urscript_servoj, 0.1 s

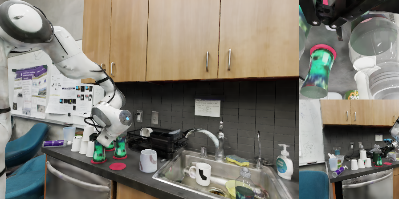R joints -28 -3 12 -145 80 118 44, 500 49 254, 40 78 -48, -88 47 3, 88. Camera -163 -563 499, 91 41 0, 41 -91 4
servoj([-0.4913, -0.0477, 0.2052, -2.5280, 1.3973, 2.0616, 0.7669])
rq_move(2)

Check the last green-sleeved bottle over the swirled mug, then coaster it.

servoj([-0.5365, -0.1129, 0.1443, -2.5401, 1.2967, 1.9744, 0.8041])
rq_move(1)
